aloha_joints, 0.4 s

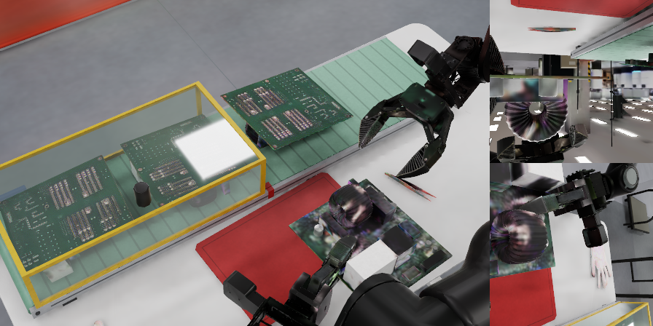R joints -38 -51 41 -108 -34 30 66, 395 -65 202, -14 84 -52, 99 8 -14, 93. L joints 15 38 -15 -107 105 40 -17, 322 22 129, 43 -90 -3, 1 -3 100, 2. Camera -175 512 1128, 57 -32 -76, -49 -87 0
[0.263, 0.656, -0.260, -1.872, 1.841, 0.697, -0.292, 0.02, -0.657, -0.890, 0.709, -1.879, -0.595, 0.529, 1.158, 0.99]

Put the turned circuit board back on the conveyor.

[0.251, 0.660, -0.259, -1.851, 1.841, 0.711, -0.329, 0.00, -0.696, -0.866, 0.748, -1.904, -0.550, 0.551, 1.166, 1.00]
